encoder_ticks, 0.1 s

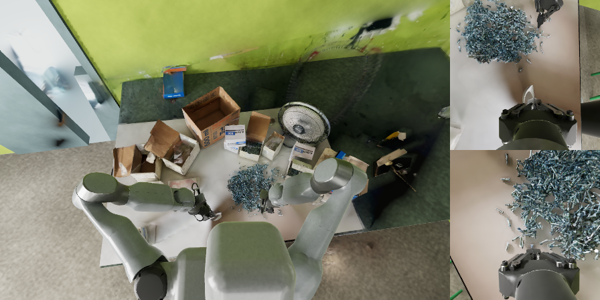R joints 60 64 -144 119 87 -19 -2, 318 -250 9, 0 0 -100, 97 -26 0, 2. L joints 133 50 -65 -123 -88 22 1, 270 45 72, -5 -48 -88, -93 -29 21, 1. Camera 42 9 1288, 45 -2 -89, -1 -100 1
2731,2771,411,3399,3041,1826,2027,2,3561,2615,1305,649,1042,2301,2061,1

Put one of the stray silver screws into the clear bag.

2782,2766,403,3427,3038,1826,2000,0,3561,2615,1305,649,1042,2301,2061,0
